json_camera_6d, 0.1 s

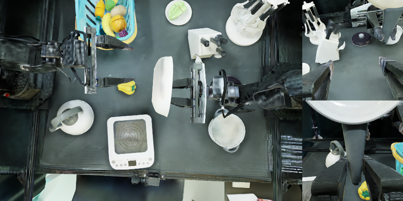R 25 -20 494, -100 -3 -8, 2 -99 11, 14. L -53 -92 484, 96 0 28, -1 100 1, 70. Camera 706, 0 -10 -99
{"right": {"position": [0.025, -0.020, 0.494], "rotation": [0.087, -0.105, -0.991, 0.020, -0.994, 0.107], "gripper": 0.014}, "left": {"position": [-0.053, -0.092, 0.484], "rotation": [0.279, 0.006, -0.960, -0.005, 1.000, 0.005], "gripper": 0.070}}

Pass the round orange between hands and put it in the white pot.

{"right": {"position": [0.026, -0.011, 0.500], "rotation": [-0.002, -0.112, -0.994, -0.006, -0.994, 0.112], "gripper": 0.000}, "left": {"position": [-0.082, -0.160, 0.513], "rotation": [0.523, 0.003, -0.853, 0.069, 0.997, 0.046], "gripper": 0.070}}
